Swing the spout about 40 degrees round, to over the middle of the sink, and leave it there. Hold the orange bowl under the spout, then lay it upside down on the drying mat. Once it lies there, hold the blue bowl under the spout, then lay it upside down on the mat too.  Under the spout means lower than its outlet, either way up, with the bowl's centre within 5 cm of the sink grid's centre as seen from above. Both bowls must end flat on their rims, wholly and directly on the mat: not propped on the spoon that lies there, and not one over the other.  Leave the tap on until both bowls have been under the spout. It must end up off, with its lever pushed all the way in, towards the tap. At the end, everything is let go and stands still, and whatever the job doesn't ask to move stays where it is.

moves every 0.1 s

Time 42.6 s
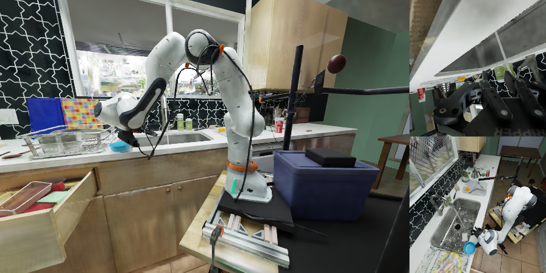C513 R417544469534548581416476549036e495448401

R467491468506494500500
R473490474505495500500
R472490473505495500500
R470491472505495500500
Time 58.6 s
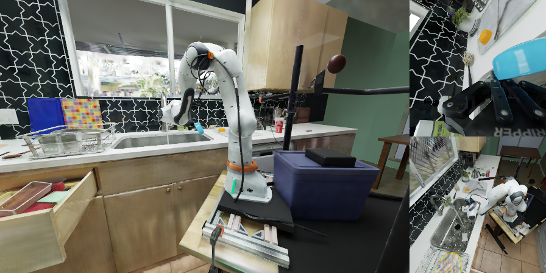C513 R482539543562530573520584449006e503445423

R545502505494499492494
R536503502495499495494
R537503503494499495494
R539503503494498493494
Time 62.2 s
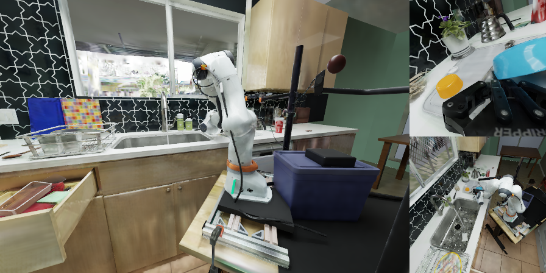C513 R555552562566515574566536434006e509449440

R499504503502501504494
R498503502503500503494
R498503502503500503514
R498503501503501503512
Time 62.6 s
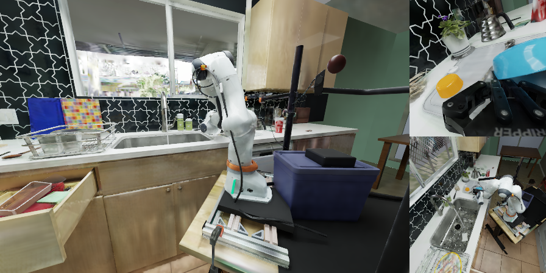C513 R555553562566516574565538434011e509450441

R499502502502500503511
hold
hold
hold
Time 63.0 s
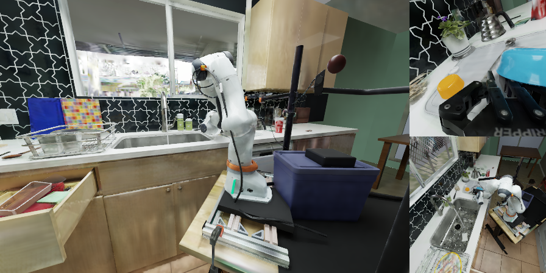C513 R555553563566516574564540435017e509450441

hold
hold
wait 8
R500502499497500500500
R500504498494500501500
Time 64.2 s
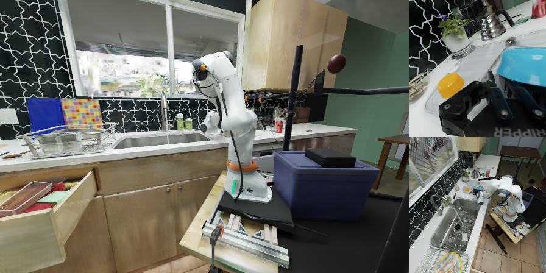C513 R555554563565517574564540435017e509450441

R499509498488499502500
R499511497483498502500
R497508495481498503500
R495505492480499504500
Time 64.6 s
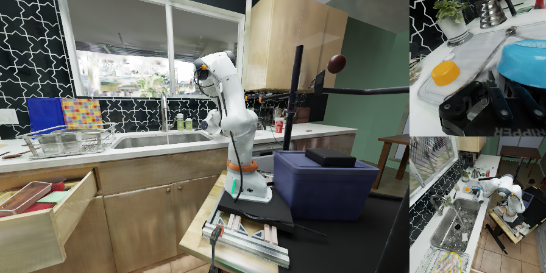C513 R553559563562529573566531431017e512449441

R488496487484500503500
R482489484487500503500
R472482482491498502500
R464479480492496501500
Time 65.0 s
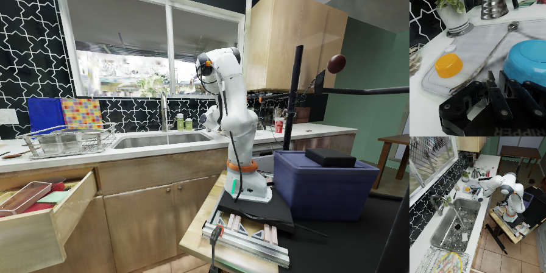C513 R548556562559539570567525430017e517445438

R457480483492493500523
R455482487492491499523
R463486489492491499520
R463489494491490499511
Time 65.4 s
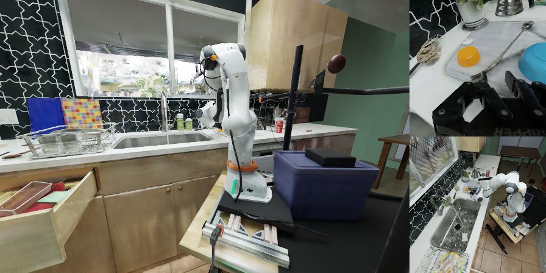C513 R535550562552542574574521436039e521442432

R461490497490488499500
R460490501490487499500
R457488505491486498500
R455487508491485498500
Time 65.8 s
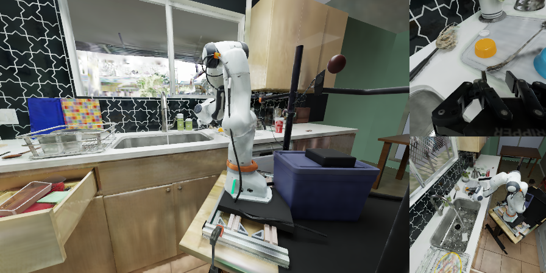C513 R523547564541548577583515447040e524440431

R455488508491486498500
R454488509491486498500
R453488510491485498500
R455489510491485498500
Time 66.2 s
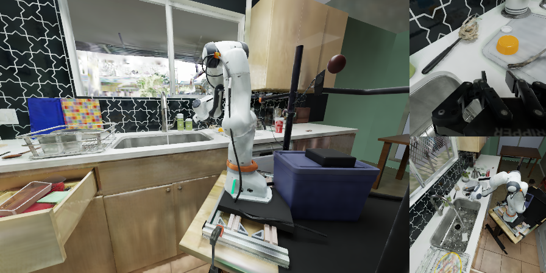C513 R510542567529554579591510460040e523440430

R455489511491485498500
R455490513491485498500
R456492514491485497500
R455494515492484497500
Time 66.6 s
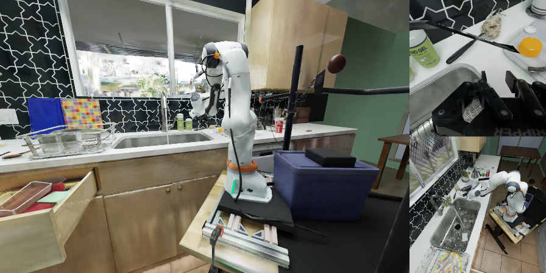C513 R497537570516560578596507474040e523441431

R454495515493484497500
R456496514494485497500
R455496513497484498500
R454495512499483498500
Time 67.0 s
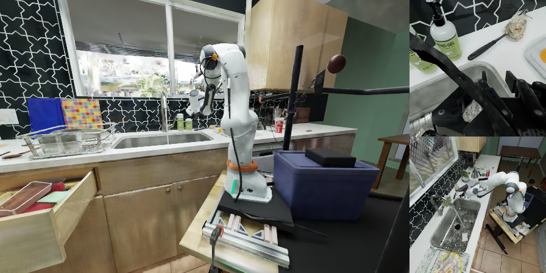C513 R484533574504563577599505491040e521442433

R458497511500484498500
R457496511501484498500
R454495510503483499500
R457496509503485499500
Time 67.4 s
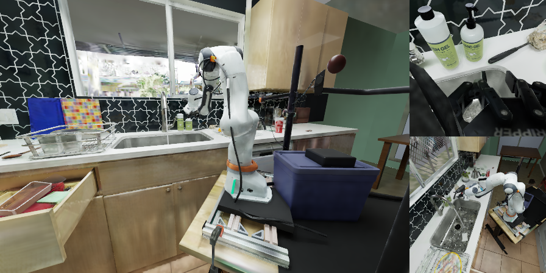C513 R471529576490562578600505509040e518444436

R456496509504484499500
R454495510505483499500
R457496510505484499500
R455495510505483499500
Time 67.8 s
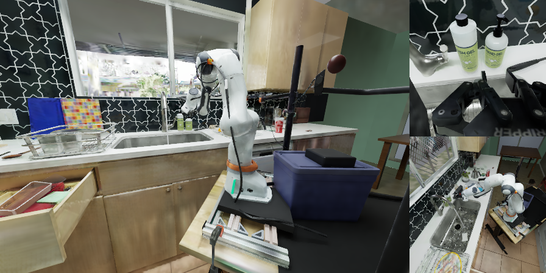C513 R459526577477558578597505525040e515446439

R453495510506482498500
R456495510505483499500
R460496510505485499500
R465498510504487499500
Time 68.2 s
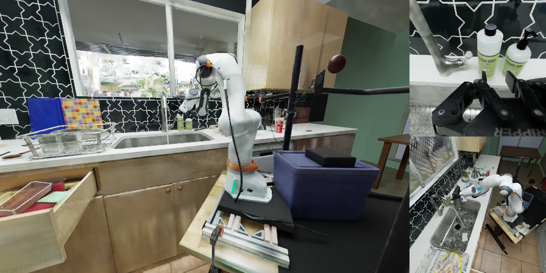C513 R447523578464554576591503541040e514449444

R469499509504489499500
R473500508503491499500
R476501506503492499500
R481503505502494499500
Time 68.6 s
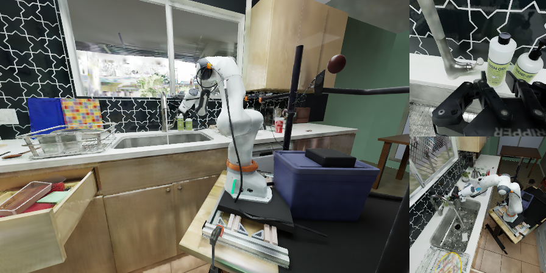C513 R441521580457552574587502549040e515451447

R483503505502495499500
R484504504501495499500
R483504504501495499500
R484503504501495500500
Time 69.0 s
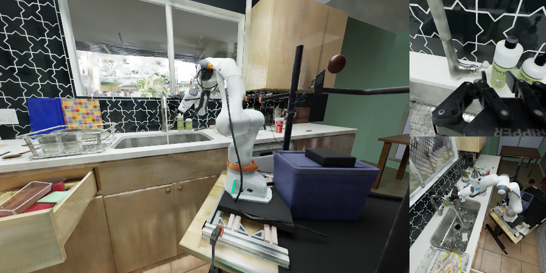C513 R439520580454551573585500553040e516452449

R485503505501496500500
R487504505
R488506503
R490507503
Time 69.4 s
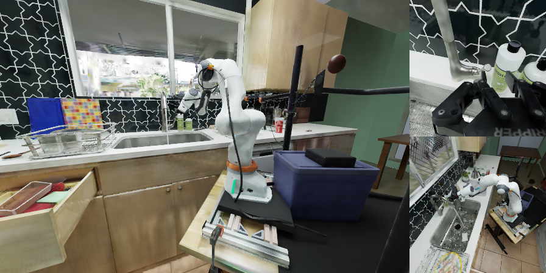C513 R437519581452550572583499556040e517453451

R491507502
R492507502
R492506502
R493506502
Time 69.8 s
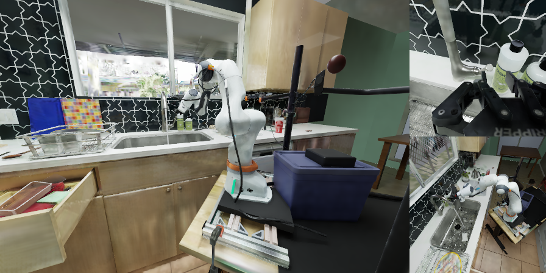C513 R436520581452550572583499556040e517454452

R495504502
R498502502
hold
R502499501
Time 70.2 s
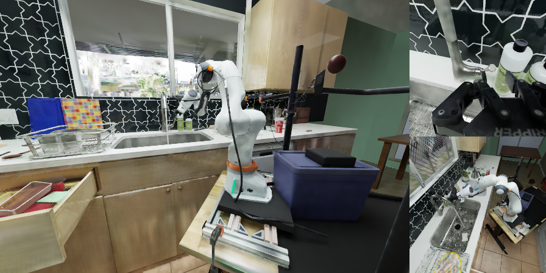C513 R435521581451550572583500556040e516455453

R502499500
hold
hold
hold
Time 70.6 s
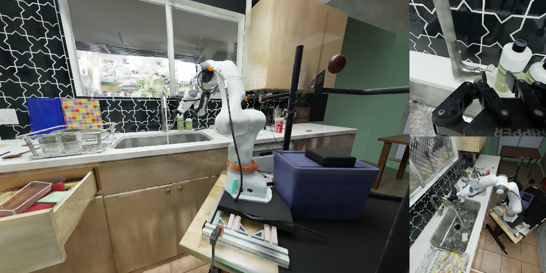C513 R435521581452550572583500556040e516455453

hold
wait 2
R499501502
R497503504
R492507510
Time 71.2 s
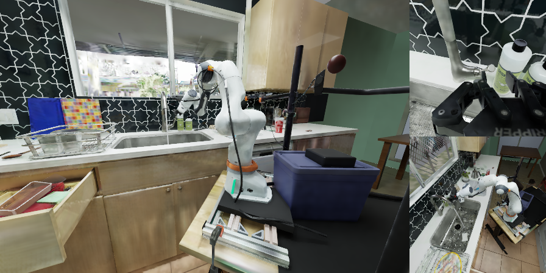C513 R435521582452550572583499555040e516455454

R488511516
R483516523
R480519527
R478518526
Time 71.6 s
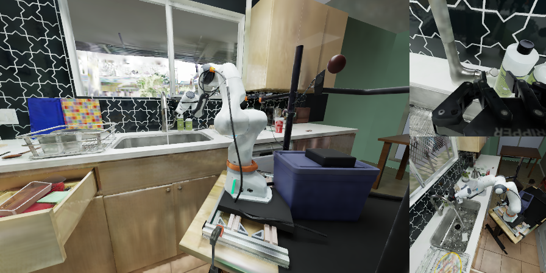C513 R431525586453550573584499554040e518458458

R478516523
R477511516
R475506509
R475503504
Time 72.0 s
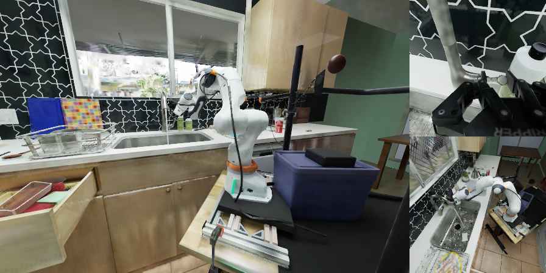C513 R426527589453550572584500555040e519463463

R478501501
R480502499
R479503497
R478504496
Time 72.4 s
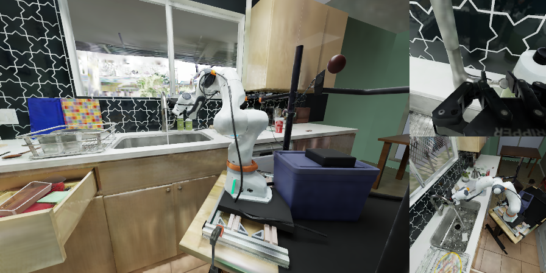C513 R423526590454550573584499554040e518463463

R478504496
R478506496
R478507495
R480508496
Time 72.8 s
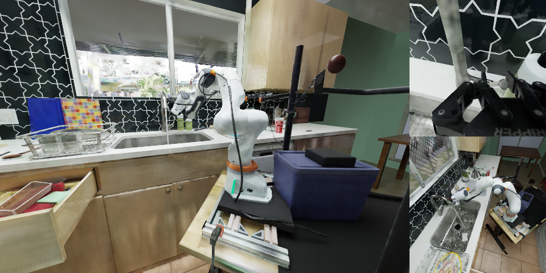C513 R421525589454550573584498554040e517463463

R481509496
R483510496
R484510497
R485510497
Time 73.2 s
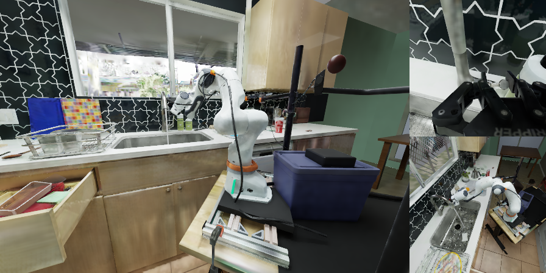C513 R420524589453549573584498554040e517464463

R486510497
R486510497
R487510497
R488510497
R491508498
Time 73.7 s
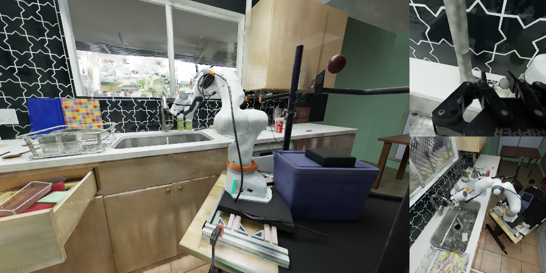C513 R418526589453550573584499554040e516465463

R494506497
R495504496
R495503496
R495502495
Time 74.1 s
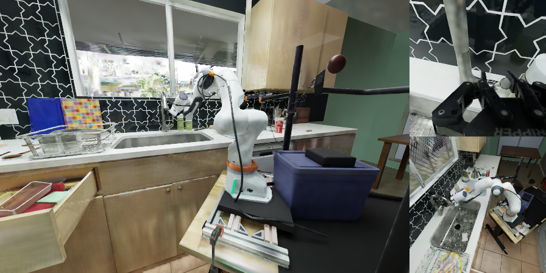C513 R418527589453550573584499554040e515465464

R495502495
R495502495
R495502495
R495502495
R495502495
R495502495
R495502495
R498502496
R500501497
R506499495
R512497493
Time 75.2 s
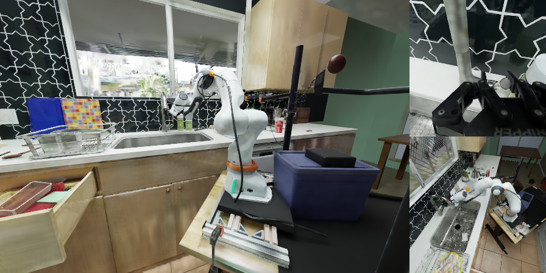C513 R418527589453550573584499555040e515465464

R523491486
R533485479
R545480474499501500540
R555474472499502499540
